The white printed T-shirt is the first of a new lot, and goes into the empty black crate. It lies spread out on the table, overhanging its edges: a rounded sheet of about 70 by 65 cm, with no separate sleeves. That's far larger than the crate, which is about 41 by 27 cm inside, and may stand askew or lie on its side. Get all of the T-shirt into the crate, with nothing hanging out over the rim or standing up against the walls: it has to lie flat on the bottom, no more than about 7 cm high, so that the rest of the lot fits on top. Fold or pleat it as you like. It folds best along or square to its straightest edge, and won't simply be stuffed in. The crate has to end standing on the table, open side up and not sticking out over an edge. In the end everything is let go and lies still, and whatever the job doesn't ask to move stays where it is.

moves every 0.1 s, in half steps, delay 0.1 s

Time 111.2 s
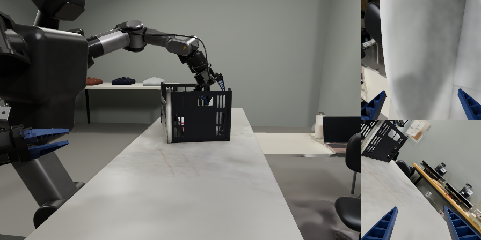C511 R431543408585493551534433434059e347486365 L546541562550586506414550489089e450465573

L455510494500502497491
L472506497500502500495
L480512497500500500490
L480518497500500497490
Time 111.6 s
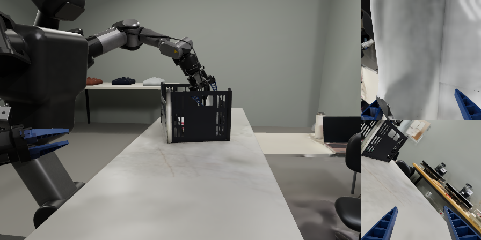C511 R431543408585493551534433434059e347486365 L540543561551586506415552489077e446463578

L476522498500502497494
L486512500
L492514500500500500489
L494516500500500500489
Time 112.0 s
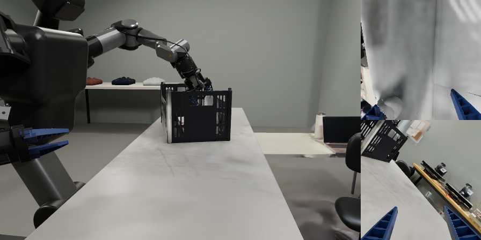C511 R431543408585493551534433434059e347486365 L537545561553585506416553490067e444463579

L490518501501500501493
L492516500
L492516500
L492516500
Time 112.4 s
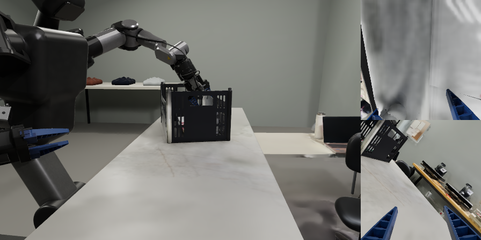C511 R431543408585493551534433434059e347486365 L536548561553585507416553490060e444464579

L494514500
L496508501
L497504500
hold
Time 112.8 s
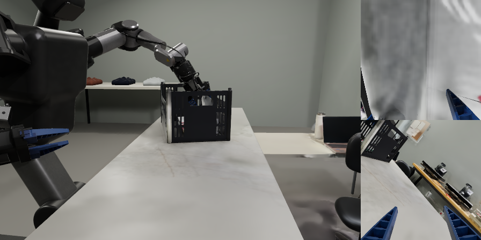C511 R431543408585493551534433434059e347486365 L535549561552585507416553490060e444464580

hold
hold
hold
hold
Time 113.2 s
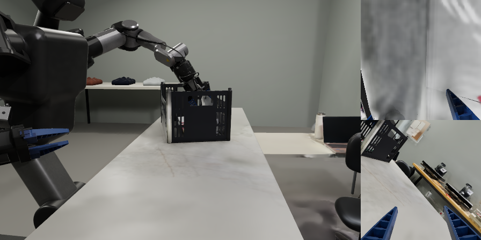C511 R431543408585493551534433434059e347486365 L535550561552585507416553490060e444464580

hold
hold
hold
hold
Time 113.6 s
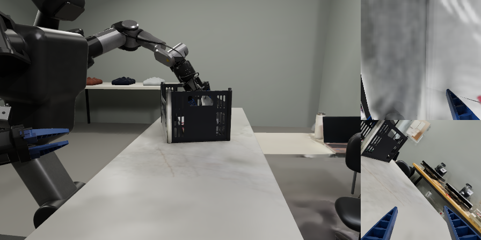C511 R431543408585493551534433434059e347486365 L535550561552585507416553490060e444464580

hold
hold
hold
hold
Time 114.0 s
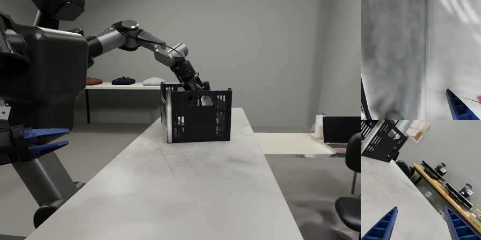C511 R431543408585493551534433434059e347486365 L535550561552585507416553490060e444464580

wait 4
L500500500499500499460
L500500500499500499460
L500500503500500500460
L501500501500500500473
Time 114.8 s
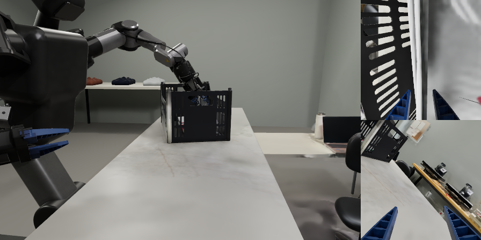C511 R431543408585493551534433434059e347486365 L535550561553585506416553490014e444464580

L500500500500500500487
L500500500500500500489
L500500500500500500490
L500500500500500500490
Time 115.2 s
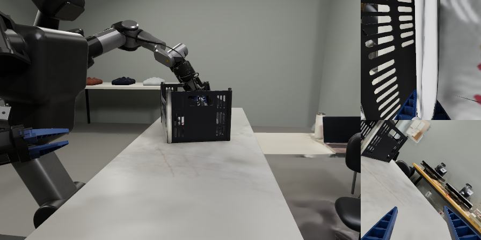C511 R431543408585493551534433434059e347486365 L535550561553585506416553490011e443464580

hold
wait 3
R501498501 L492472500502500493490
R503498500501502501500 L482444498503500489490
L480428497503500486490
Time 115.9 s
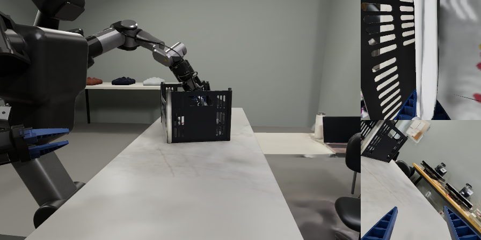C511 R431542408586493551534434433059e347486365 L533545561555583508418556490011e440463582

L483426494500500486490
L482424493500502486490
L480422494500502483490
L489446494502500487490
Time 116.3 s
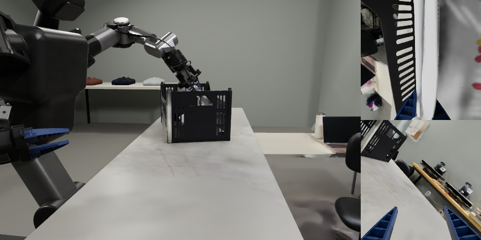C511 R431542408586493551534434433059e347486365 L528531561563577508424564491011e432460587

L486448494500500489490
L480436494500502486490
L485434496502502484490
L483434494502500484490
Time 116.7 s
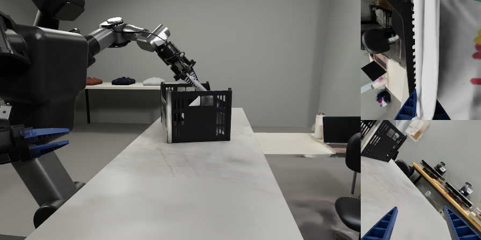C511 R431542408586493551534434433059e347486365 L525522560569572509428569491011e426459591

L477430494502500484490
L477426494502500484490
L477426494502500482490
L477424494502502482490
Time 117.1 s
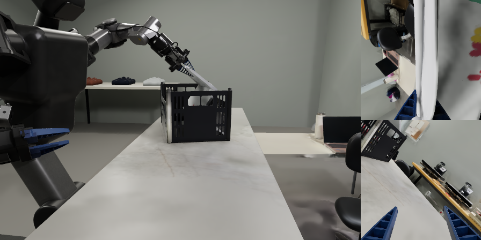C511 R431542408586493551534434433059e347486365 L521509559575565510436576492011e419460593

L476424495502502482490
Re491504506 L477424494502500482490
Re491504506 L477424494502500482490
L479422495502502482490
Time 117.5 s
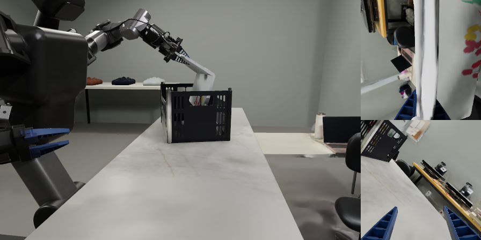C511 R431542408586494551534434433059e347486365 L515493559583554511446584493011e413461596

L489452497500502489490
L489452497500500489490
L483438497503500486490
L483420494502500482490
